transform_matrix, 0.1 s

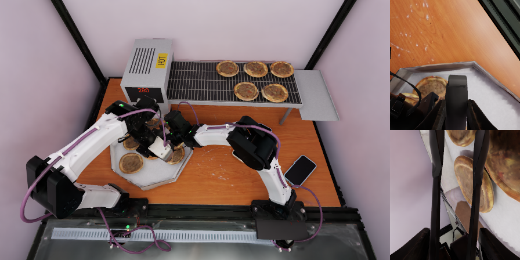R 216 210 94, -21 87 -45, -19 -49 -85, 40. L 158 132 175, -16 -43 -89, -83 54 -11, 17. Camera -147 1 851, 52 2 -85, 2 -100 -2
right matrix: 0.960 -0.188 -0.207 0.216 0.092 -0.488 0.868 0.210 -0.265 -0.852 -0.451 0.094; gripper: 0.040
left matrix: -0.528 -0.835 -0.158 0.158 -0.723 0.539 -0.432 0.132 0.445 -0.114 -0.888 0.175; gripper: 0.017

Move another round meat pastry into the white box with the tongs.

right matrix: 0.963 -0.184 -0.195 0.203 0.089 -0.464 0.881 0.194 -0.253 -0.867 -0.430 0.104
left matrix: -0.521 -0.839 -0.155 0.141 -0.724 0.531 -0.441 0.113 0.452 -0.118 -0.884 0.182; gripper: 0.011
